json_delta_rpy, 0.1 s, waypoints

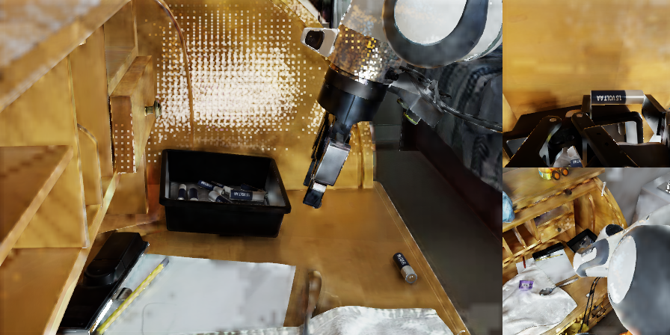R 572 -208 65, 31 5 -95, -20 98 -1, 49. Camera 440 544 396, 26 -89 -37, -96 -28 0

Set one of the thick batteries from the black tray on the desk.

{"arm": {"position": {"x": -12.5, "y": 2.7, "z": -16.8}, "rotation": {"roll": 1.3, "pitch": -3.2, "yaw": -0.1}, "grip": 0.12}}
